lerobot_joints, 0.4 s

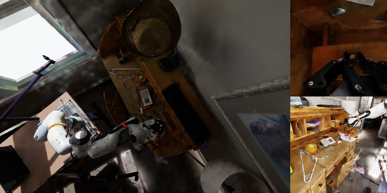R joints -75 66 41 -77 -32 181 -14, 668 -603 194, 75 -34 -57, 42 91 1, 21. Camera 595 -426 1302, 10 12 -99, 74 -67 0
{"j1.pos": -74.7, "j2.pos": 66.0, "j3.pos": 41.3, "j4.pos": -77.4, "j5.pos": -31.6, "j6.pos": 181.4, "j7.pos": -14.3, "grip.pos": 24}

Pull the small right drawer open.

{"j1.pos": -76.8, "j2.pos": 62.1, "j3.pos": 39.8, "j4.pos": -83.8, "j5.pos": -31.8, "j6.pos": 184.1, "j7.pos": -12.8, "grip.pos": 0}
